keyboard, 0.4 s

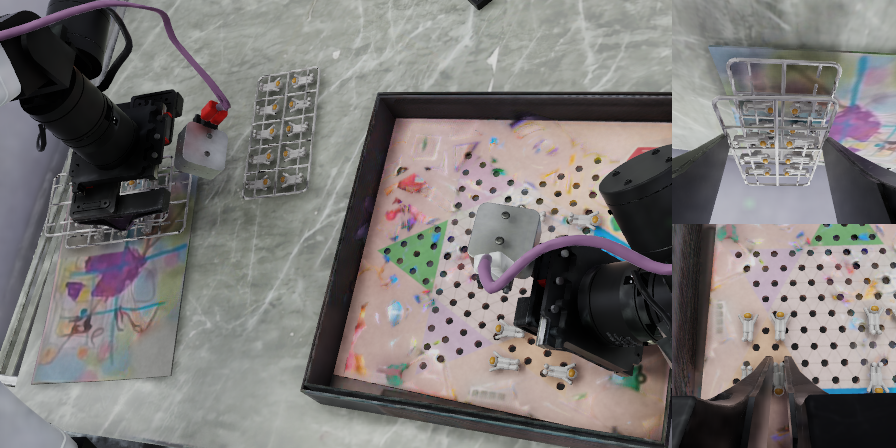R -110 684 248, -82 52 23, 27 0 96, 11. L -522 672 461, -6 100 3, -5 3 -100, 76. Camera 718, -35 82 45, 92 39 0

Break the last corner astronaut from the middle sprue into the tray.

R> x11 L> f4 s1 k1 x41
